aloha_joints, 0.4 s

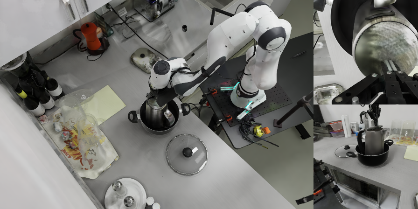R joints -17 4 9 -126 -13 133 75, 547 -105 259, 3 -14 -99, 96 27 0, 0. Camera 780 503 1447, -17 -42 -89, -93 37 0
[-0.298, 0.077, 0.153, -2.198, -0.226, 2.320, 1.308, 0.00]

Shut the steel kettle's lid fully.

[-0.304, 0.115, 0.146, -2.239, -0.236, 2.402, 1.295, 0.00]
